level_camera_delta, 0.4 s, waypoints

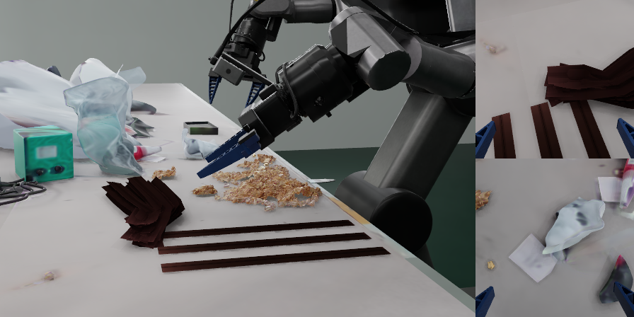R -22 175 1530, -29 84 -46, -91 -9 40, 101. L -39 184 817, -81 59 3, 5 1 100, 101. Camera 311, 0 21 98, 100 0 0

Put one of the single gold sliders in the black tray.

R534565560540461484500
